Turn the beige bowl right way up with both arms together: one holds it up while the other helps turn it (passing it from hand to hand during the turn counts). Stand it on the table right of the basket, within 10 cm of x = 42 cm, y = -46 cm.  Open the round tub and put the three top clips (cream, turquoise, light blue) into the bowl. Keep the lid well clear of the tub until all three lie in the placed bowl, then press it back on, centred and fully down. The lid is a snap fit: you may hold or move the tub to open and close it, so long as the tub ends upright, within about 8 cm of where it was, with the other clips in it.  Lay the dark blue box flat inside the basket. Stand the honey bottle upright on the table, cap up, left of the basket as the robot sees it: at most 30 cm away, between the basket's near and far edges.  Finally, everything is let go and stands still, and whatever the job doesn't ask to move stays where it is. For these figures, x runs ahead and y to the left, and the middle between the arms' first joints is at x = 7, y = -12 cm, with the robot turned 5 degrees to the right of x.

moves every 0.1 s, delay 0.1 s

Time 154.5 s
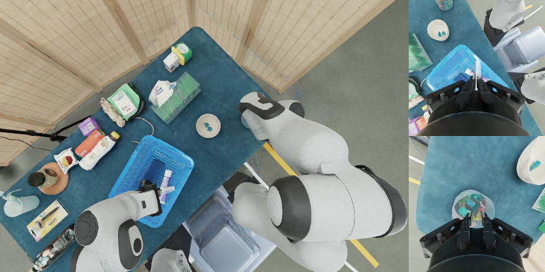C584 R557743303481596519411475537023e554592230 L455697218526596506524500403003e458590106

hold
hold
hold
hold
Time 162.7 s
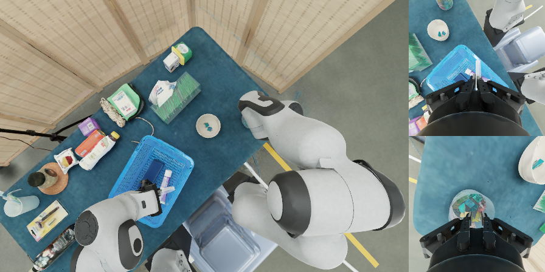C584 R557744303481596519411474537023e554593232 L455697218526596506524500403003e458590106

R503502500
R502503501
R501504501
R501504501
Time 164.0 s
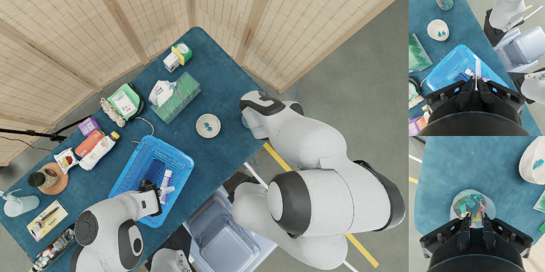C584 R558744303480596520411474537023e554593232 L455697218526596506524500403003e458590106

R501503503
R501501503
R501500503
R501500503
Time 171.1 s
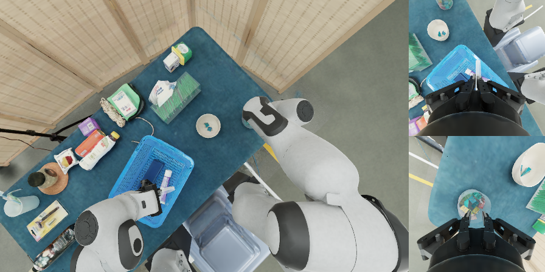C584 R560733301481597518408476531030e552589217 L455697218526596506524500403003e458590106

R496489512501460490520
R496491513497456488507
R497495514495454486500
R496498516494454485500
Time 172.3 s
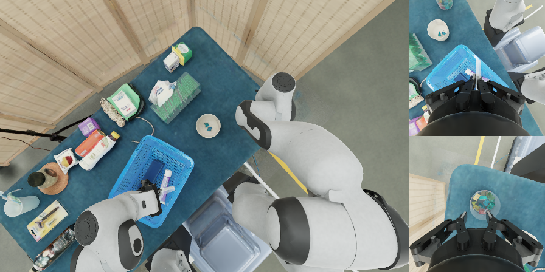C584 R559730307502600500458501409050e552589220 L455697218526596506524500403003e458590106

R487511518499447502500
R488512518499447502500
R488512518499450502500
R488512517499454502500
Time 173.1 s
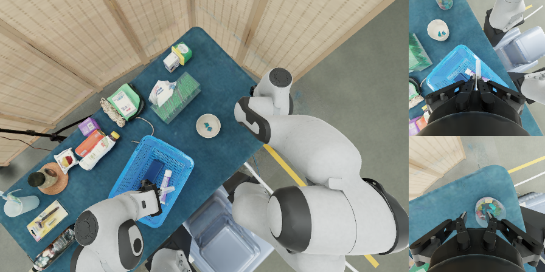C584 R558731311502600500538499407050e553590224 L455697218526596506524500403003e458590106

R490508511500493502500
R490508511500495502500
R490508511500495502500
R490508511500495502500
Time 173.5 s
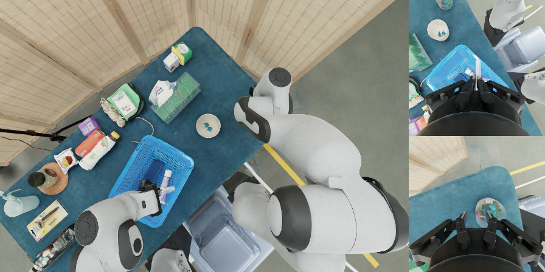C584 R557731311502600499541499409050e553591225 L455697218526596506524500403003e458590106

R491508510500497502500
R494507508
R497504505
R499501503
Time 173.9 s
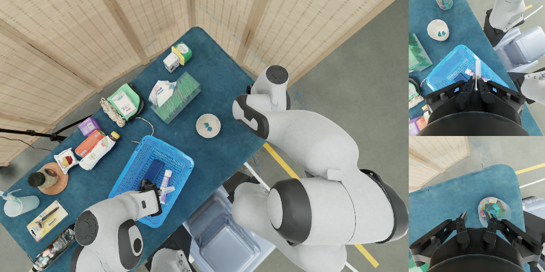C584 R555734313501600498543498410050e554592228 L455697218526596506524500403003e458590106

hold
R500497499
R500497498
R500498498
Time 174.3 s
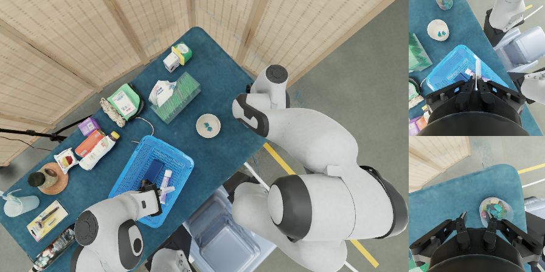C584 R555734314501600499544499410050e554592229 L455697218526596506524500403003e458590106

R500498497
R500498497
R500498497
R500498497
R500498497
R501498497
R501498497
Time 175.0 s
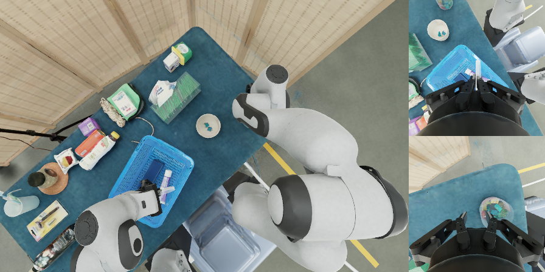C584 R555734314500600499543499410050e554592229 L455697218526596506524500403003e458590106

R501497498
R501498499
hold
hold
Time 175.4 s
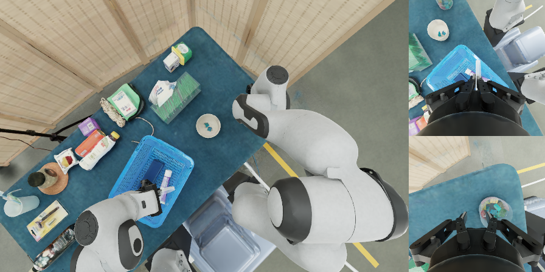C584 R555733313501600500543499410050e554592228 L455697218526596506524500403003e458590106

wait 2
R501511502
R503521504
R503532505
R503543505
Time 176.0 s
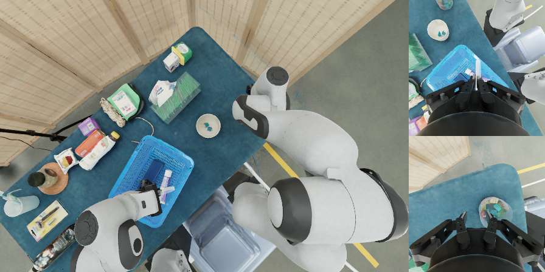C584 R555734313500600500543500410050e554592229 L455697218526596506524500403003e458590106

R502543505
R501540505
R500529506
R500518508
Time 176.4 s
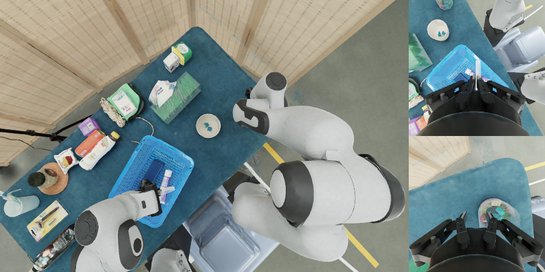C584 R556744312499600500543501410050e556595236 L455697218526596506524500403003e458590106

R500511509
R500507510
R500507510
R501507509
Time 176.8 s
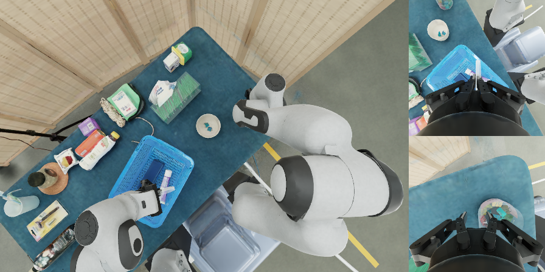C584 R556745313499600500543501410050e557596238 L455697218526596506524500403003e458590106

R500508507
R500508505
R500506503
R500503501
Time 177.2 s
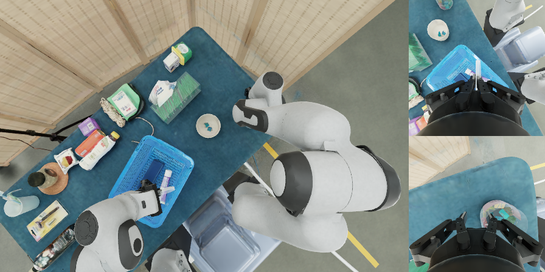C584 R556747314500600500543499410050e557597240 L455697218526596506524500403003e458590106

hold
R500497499
R500497499
R500497499
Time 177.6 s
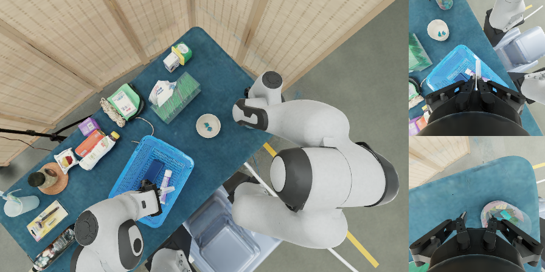C584 R556747315500600499543499410050e558597241 L455697218526596506524500403003e458590106

R500497499
R500497499
R500497499
R500497499
R500497499
R500497499
R500497499
R500498498
R500499497
R500499497
R500500496
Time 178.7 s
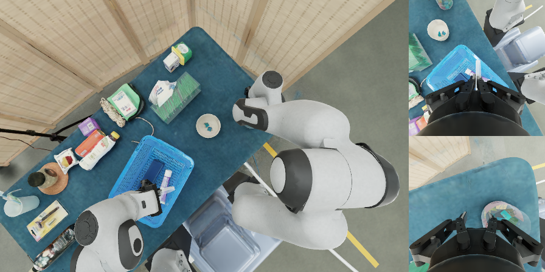C584 R556747315501600500543500410050e557597241 L455697218526596506524500403003e458590106

R500500497
R500500497
hold
hold
hold
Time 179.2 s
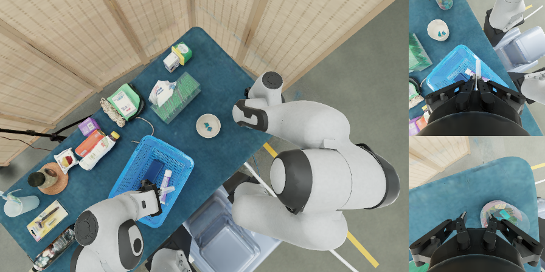C584 R556747314501600500543499410050e557597240 L455697218526596506524500403003e458590106

hold
R500501501
R500503501
R500504501
R500505501
R500506501
R500507502
R500508502
R500509502
R500509503
R500508503
R500508503
R500508503
R500508503
R500508504
R500507504
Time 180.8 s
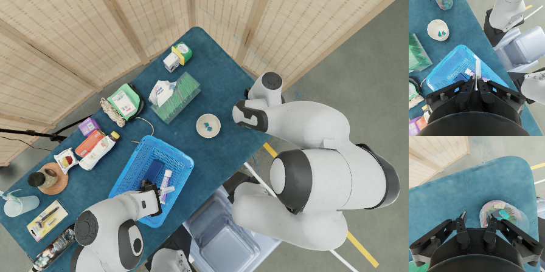C584 R556748314501600499543499410050e557597241 L455697218526596506524500403003e458590106

R500506504
R500503504
R500501504
R500501504
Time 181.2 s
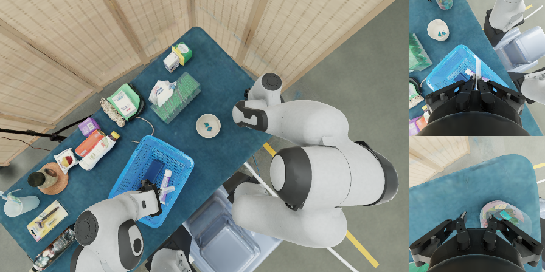C584 R556749314501600500543499410050e558598242 L455697218526596506524500403003e458590106

R500501503
hold
hold
hold
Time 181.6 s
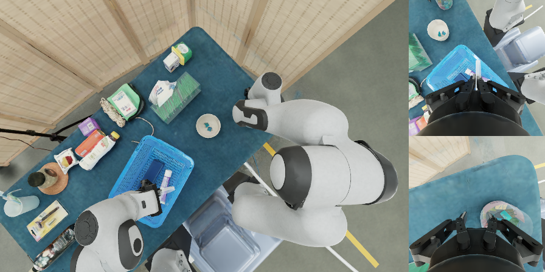C584 R556749315501600500543500410050e558598242 L455697218526596506524500403003e458590106

hold
hold
R500501499
R500500499
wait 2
R500499497500497500500
R499499496500494500500
R499498494500490500500
R499498492500487501500
R499498490500485501500
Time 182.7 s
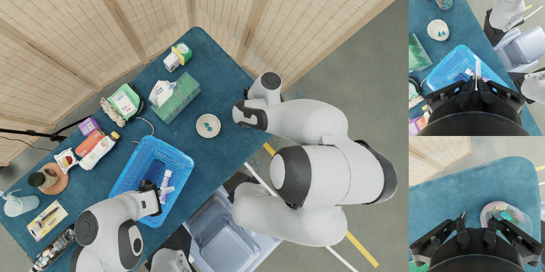C584 R555749315501600500548499412050e558598242 L455697218526596506524500403003e458590106

R499497488500484501500
R500497486500484501500
R500496484500484501500
R501495482500484501500
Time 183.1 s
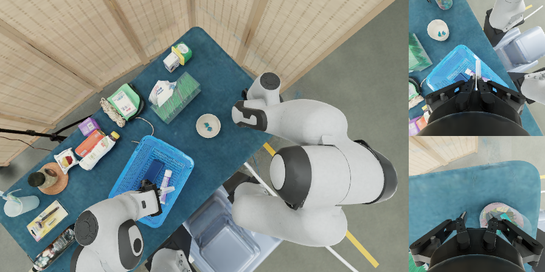C584 R555749314501600500560499420050e558598242 L455697218526596506524500403003e458590106

R501494481500484500500
R501493480500484500500
R501493480500484500500
R502493481500489500500
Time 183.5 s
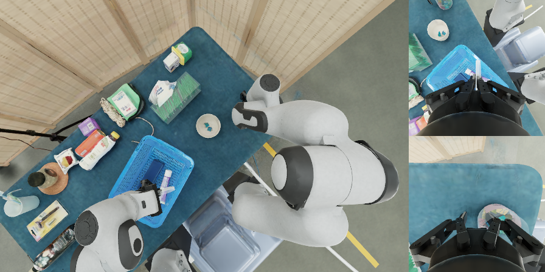C584 R554750313500600499571499429050e558598242 L455697218526596506524500403003e458590106

R502493483500493500500
R502492484500495500500
R502492485500496500500
R502492486501497500500
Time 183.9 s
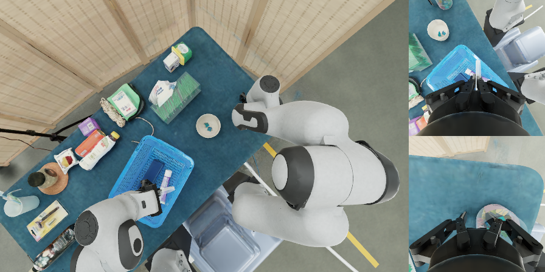C584 R554750312500600499574499432050e559598242 L455697218526596506524500403003e458590106

R502492486
R500500500500500500500
R500500500
R499501504
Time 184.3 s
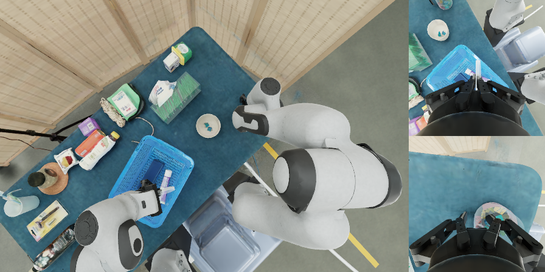C584 R554750310500600500575500433050e559597241 L455697218526596506524500403003e458590106

R499501503
R499501503
R499501503
R499501503
R499501503
R499501503
R499501503
R499501503
R499501503
R499502503
R499502503
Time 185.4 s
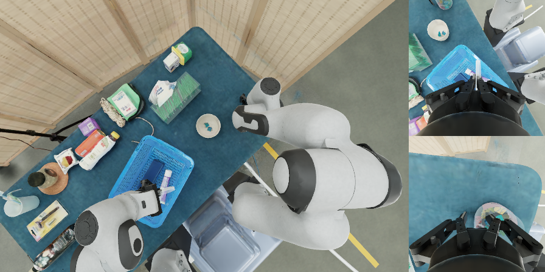C584 R554749310500600500574500433050e559597241 L455697218526596506524500403003e458590106

R499502502
R499502502
R500502501
R500503501
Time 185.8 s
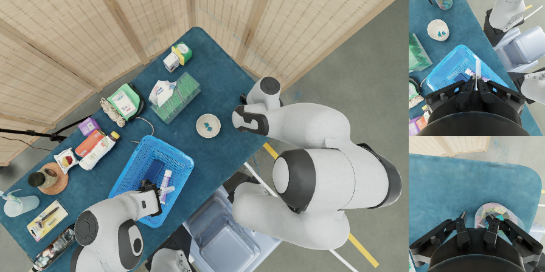C584 R554749311500600500574500433050e559597241 L455697218526596506524500403003e458590106

R500503501
R500503501
R500503500
R500503500
R500502500
R500502500
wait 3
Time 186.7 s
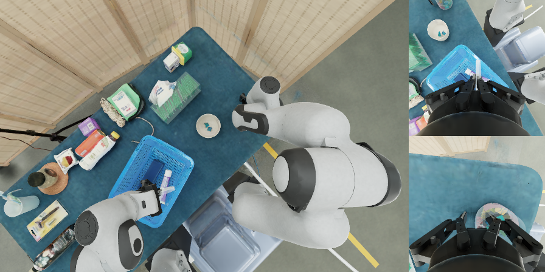C584 R554750311500600499574499433050e559598241 L455697218526596506524500403003e458590106

hold
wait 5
R500500500
R499501499501496500500
R499503497501493500500
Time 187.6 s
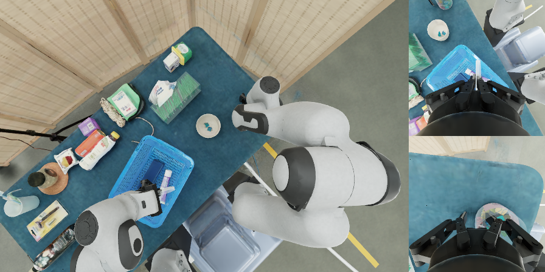C584 R554750311500600499574499433050e559598242 L455697218526596506524500403003e458590106

R498503495501490500500
R497504493501487501500
R496503492501486501500
R496503491501485501500
